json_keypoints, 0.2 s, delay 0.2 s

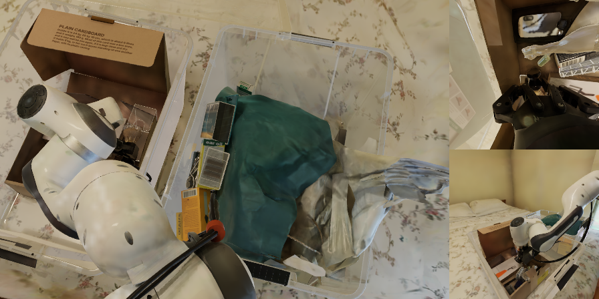R 533 454 -32, 11 -25 -96, 4 97 -25, 42. Camera 267 132 958, 32 8 -94, 25 -97 0
{"arm": {"points": [519.0, 484.4, 82.9, 531.4, 424.4, -24.8, 534.1, 484.0, -40.1]}}

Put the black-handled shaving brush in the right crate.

{"arm": {"points": [517.6, 483.8, 84.5, 530.3, 444.6, -28.7, 531.3, 464.4, -33.6]}}
